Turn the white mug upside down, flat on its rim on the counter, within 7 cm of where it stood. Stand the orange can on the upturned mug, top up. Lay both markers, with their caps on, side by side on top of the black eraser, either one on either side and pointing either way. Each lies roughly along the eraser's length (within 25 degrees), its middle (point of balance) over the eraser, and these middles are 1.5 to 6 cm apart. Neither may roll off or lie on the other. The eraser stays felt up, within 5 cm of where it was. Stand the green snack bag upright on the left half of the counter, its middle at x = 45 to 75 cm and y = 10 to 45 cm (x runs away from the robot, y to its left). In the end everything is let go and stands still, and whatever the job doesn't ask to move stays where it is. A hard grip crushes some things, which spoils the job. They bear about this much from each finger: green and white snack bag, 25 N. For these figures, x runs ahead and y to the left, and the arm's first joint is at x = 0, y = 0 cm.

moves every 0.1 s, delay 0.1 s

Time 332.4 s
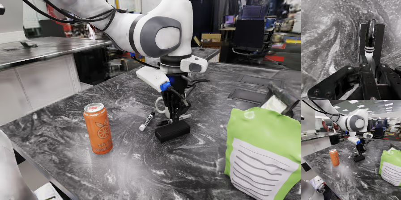C527 R516586375499600498456501590011e426478307

R501503499
hold
hold
hold
R499498500
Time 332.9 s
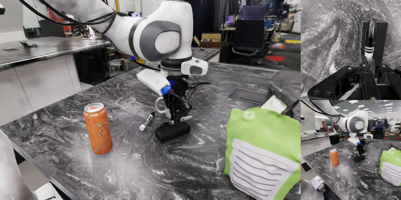C527 R517587375500600499456500590011e426478307

R499498500
R499498500
R499499500
R499499499
hold
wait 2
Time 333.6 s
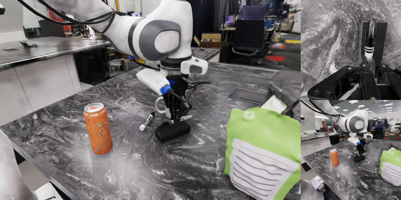C527 R517587375500600500456500590011e426478306

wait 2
R500505499
R499509499
R500511498
R501511499
R502511500
R503512501
R503512502
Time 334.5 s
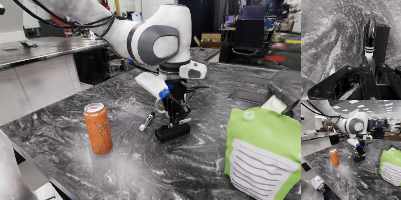C527 R516590374500600500456500590011e426478306

R504512502
R504509502
R504507503
R504505503
R504504503
